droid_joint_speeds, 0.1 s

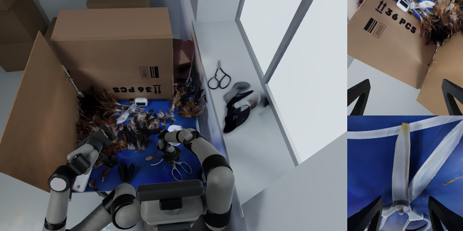R joints -57 -13 -115 -39 103 59 4, 325 -36 18, -24 -18 -95, 72 -70 -5, 55. L joints 46 69 127 -141 27 -38 -85, 280 255 529, 79 -2 -61, -31 85 -43, 89. Camera -136 -5 1282, 53 -4 -85, -9 -100 -1

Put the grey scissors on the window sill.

[-0.03, 0.04, -0.01, -0.06, 0.01, -0.08, -0.01, 0.87, 0.00, 0.00, 0.00, 0.00, 0.00, 0.00, 0.00, 0.01]
